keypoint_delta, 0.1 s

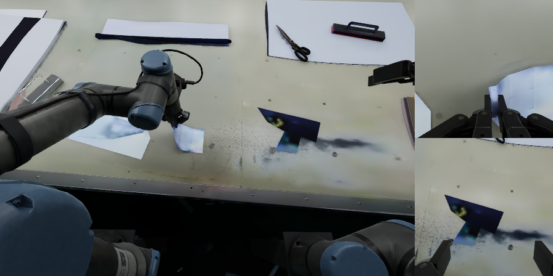R 396 347 299, 3 88 47, 100 -3 0, 88. L -130 683 383, 0 100 -1, 98 0 -18, 9. Camera 757, -1 90 43, 100 1 0

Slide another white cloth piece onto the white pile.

L500500500492500501508500499
